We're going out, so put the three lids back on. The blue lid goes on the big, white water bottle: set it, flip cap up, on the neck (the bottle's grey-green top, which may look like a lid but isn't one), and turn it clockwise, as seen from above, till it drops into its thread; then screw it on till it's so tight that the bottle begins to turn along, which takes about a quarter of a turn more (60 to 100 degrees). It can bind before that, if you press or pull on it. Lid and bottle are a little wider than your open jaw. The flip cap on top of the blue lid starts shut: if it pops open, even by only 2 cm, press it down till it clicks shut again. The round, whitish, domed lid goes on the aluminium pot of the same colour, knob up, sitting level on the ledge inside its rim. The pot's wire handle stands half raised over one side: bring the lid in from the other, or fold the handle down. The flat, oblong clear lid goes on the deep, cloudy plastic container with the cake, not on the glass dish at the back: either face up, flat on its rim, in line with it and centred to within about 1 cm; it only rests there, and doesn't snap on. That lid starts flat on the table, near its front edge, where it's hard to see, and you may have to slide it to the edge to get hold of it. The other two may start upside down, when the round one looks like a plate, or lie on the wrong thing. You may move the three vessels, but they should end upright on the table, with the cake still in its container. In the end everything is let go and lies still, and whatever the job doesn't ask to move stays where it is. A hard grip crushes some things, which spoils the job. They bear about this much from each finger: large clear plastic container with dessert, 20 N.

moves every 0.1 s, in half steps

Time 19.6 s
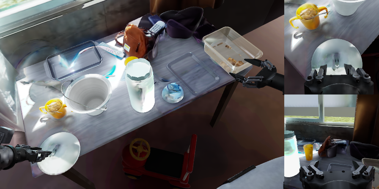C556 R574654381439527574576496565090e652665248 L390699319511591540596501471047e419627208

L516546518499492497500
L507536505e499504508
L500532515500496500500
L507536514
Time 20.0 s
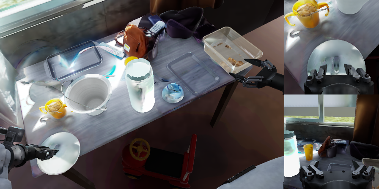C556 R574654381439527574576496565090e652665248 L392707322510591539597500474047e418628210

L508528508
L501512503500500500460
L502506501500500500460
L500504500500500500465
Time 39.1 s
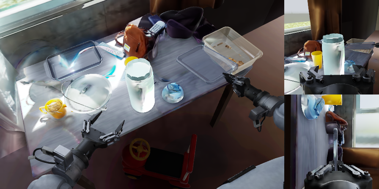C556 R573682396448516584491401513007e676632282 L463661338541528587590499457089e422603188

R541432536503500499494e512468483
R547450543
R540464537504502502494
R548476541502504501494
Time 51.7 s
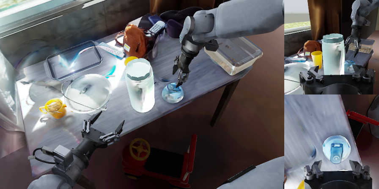C556 R520691394474597495512498401075e599567350 L463661338541528587590499457089e422603188

hold
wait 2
R492528494499504502500
R483556490499508502500
R484562486
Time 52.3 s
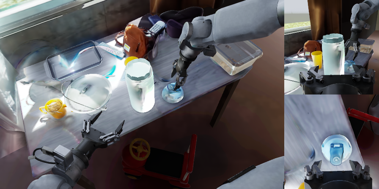C556 R518697393474596496509498400075e597570352 L463661338541528587590499457089e422603188

R486550492
R489532500
R492524499
R494510499500500500460
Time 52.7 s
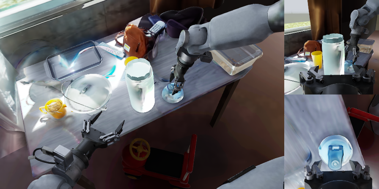C556 R517704392474596495508498400069e595574353 L463661338541528587590499457089e422603188

R496504500500500500460
R497500501500502500460
R500502500500502500460
R498502499500500500461
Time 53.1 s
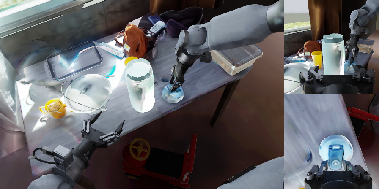C556 R516704393474596496508498400040e594574353 L463661338541528587590499457089e422603188

R499502497500500500461
R499502497500500500461
R499456497500498500490
R499410497500494500490
R496380509502486501490
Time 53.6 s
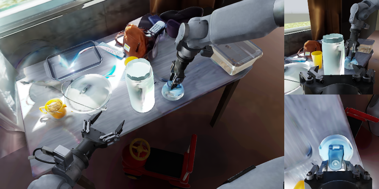C556 R516693391474596493512496401040e596568351 L463661338541528587590499457089e422603188

R497384507502480501490e500430465
R499388508504478502490e494434464
R499386508504478500490
R498386510503478499490
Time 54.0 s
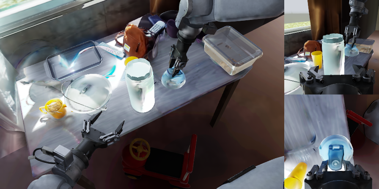C556 R516670390476596489529496404040e596556344 L463661338541528587590499457089e422603188

R494384508502476501490
R495384511504476502490
R493384510504476502490
R487390505504476502490
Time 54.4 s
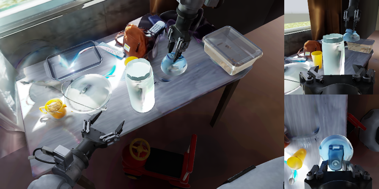C556 R515648390478596485546496411040e594549339 L463661338541528587590499457089e422603188

R483396503504476502490
R465416495502472501490
R449434493502470501490
R437466485502472501490
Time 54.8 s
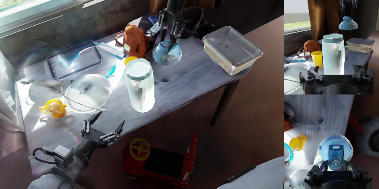C556 R507632388481596481564497423040e587548338 L463661338541528587590499457089e422603188

R434486482502474501490
R441494480502478501490
R442498483502480501490
R446500485502480501490
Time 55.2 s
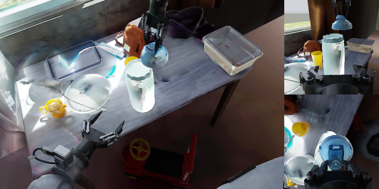C556 R495632383484596478576498435040e576551338 L463661338541528587590499457089e422603188

R448504484500482500490
R459500489500486500490
R472498494501492503490
R478502495501494503490e490516507
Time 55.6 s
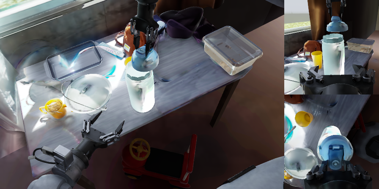C556 R488632381486596477581498442040e569554339 L463661338541528587590499457089e422603188

R482506496500494500490e490518509
R483506495498494499490
R484504497
R486504496502496501490
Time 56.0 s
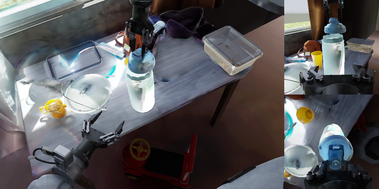C556 R485634379487596476583497445040e566557340 L463661338541528587590499457089e422603188

R488504497502494501490
R486504496
R488504497e496514509
R496500500e500512509
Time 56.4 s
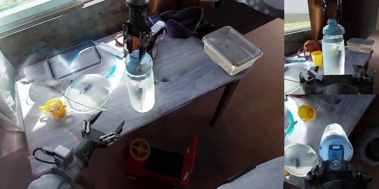C556 R483635379488597477585498447040e565558340 L463661338541528587590499457089e422603188

hold
R501496503
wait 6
R497506503497498501490
R494512504495498502490
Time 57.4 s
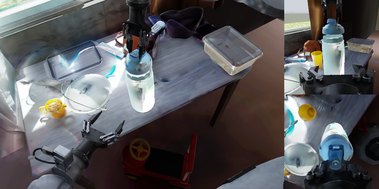C556 R482635379487596475585498447040e565560341 L463661338541528587590499457089e422603188

R493514501
R495514498
R495514496
R495518496
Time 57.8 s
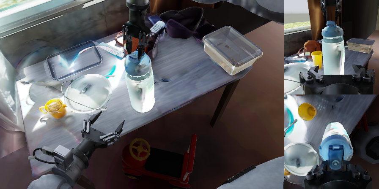C556 R481637379487596474585498447040e564562342 L463661338541528587590499457089e422603188

R500520496
R501514498500500500514
R500508500500500500511
R500504500500500500509e502510505
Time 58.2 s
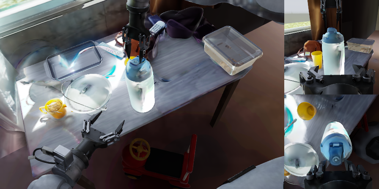C556 R481639379487596474585498447048e565562342 L463661338541528587590499457089e422603188

Re502510505
R499504497
R499504497
R501504498
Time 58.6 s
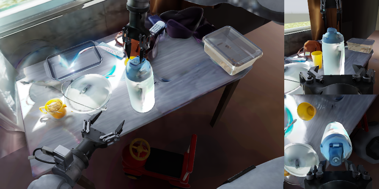C556 R482639379487596474585498447049e565563343 L463661338541528587590499457089e422603188

hold
hold
hold
hold
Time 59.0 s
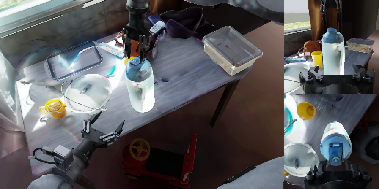C556 R481639379487596474585498448049e565563343 L463661338541528587590499457089e422603188

hold
R500512500
R499524497503500499500
R500528496503504497500
R502524496501506498500
